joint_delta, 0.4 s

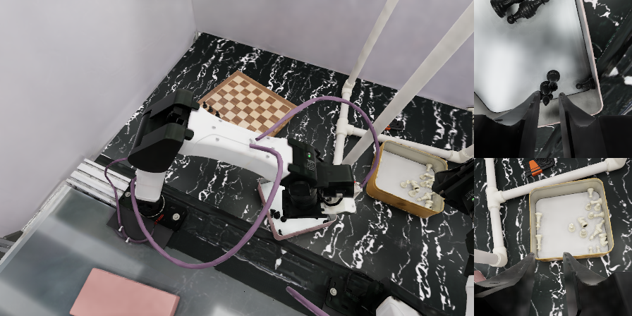R joints -10 42 45 -29 -9 7, 269 -321 236, 90 -1 -43, -8 -98 -16, 30. L joints -70 109 83 -48 -1 -1, 130 -58 69, 10 -26 -96, -94 -35 0, 20. Camera -120 -10 712, 45 20 -87, 42 -91 1

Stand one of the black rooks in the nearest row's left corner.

R500500500500500500499 L497502501485500493499
